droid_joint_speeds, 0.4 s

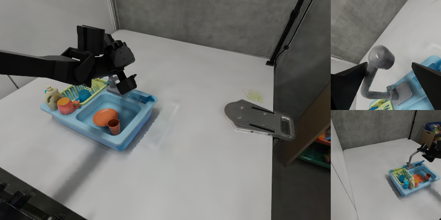R joints -2 135 99 12 -1 50, 660 -18 249, 91 -1 -41, -32 -64 -70, 85. Camera 206 -359 576, 65 28 -71, 40 -91 1

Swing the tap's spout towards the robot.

[0.01, -0.11, -0.22, 0.09, 0.01, 0.00, 0.00]
